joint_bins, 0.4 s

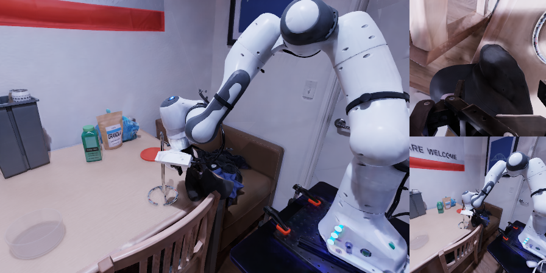R joints -1 36 25 -115 -42 134 115, 521 183 134, -3 -27 -96, 88 45 -15, 88. Camera -75 636 664, 69 -59 -42, -63 -77 6

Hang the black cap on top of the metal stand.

135 147 116 137 117 139 132 254
